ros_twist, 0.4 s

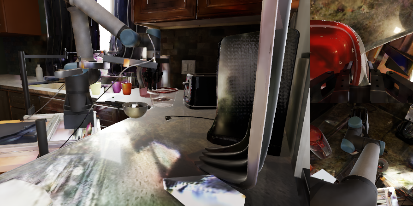R 394 -13 119, -1 0 -100, -92 -40 1, 24. Camera 85 -1141 294, 27 94 -22, 96 -27 1

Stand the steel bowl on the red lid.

twist: {linear: {x: -0.059, y: -0.128, z: 0.026}, angular: {x: -0.05, y: 0.12, z: 0.00}}
gripper: {position: 0.023}
